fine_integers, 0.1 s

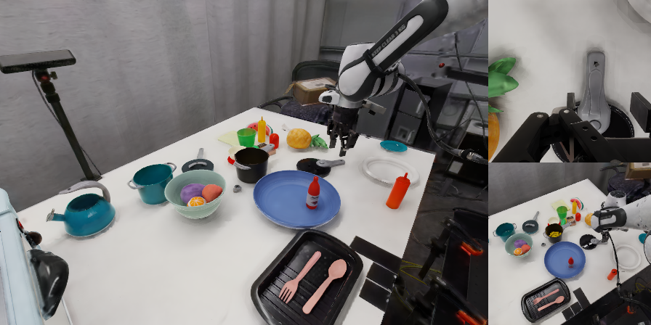R 562 -215 66, 0 0 -100, -83 56 0, 59. Camera 317 569 496, 56 -63 -53, -76 -65 -2
56174,-21523,6601,14665,-27755,23,5852

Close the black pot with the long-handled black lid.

56193,-21525,2176,14661,-27759,-2,5783
